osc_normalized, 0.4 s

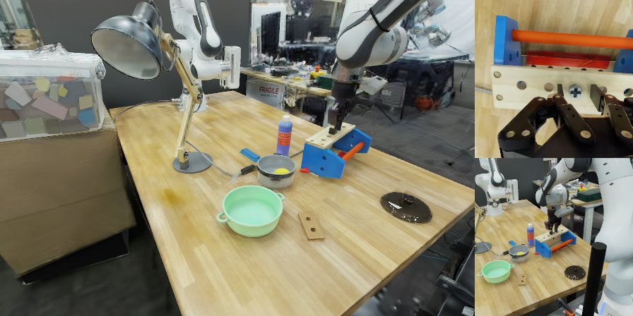R 618 -122 136, 0 0 -100, -20 98 0, 44. Camera 228 597 449, 69 -52 -50, -60 -80 0

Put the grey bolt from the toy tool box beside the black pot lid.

[0.000, 0.000, 0.000, 0.004, -0.003, 0.000, 0.91]
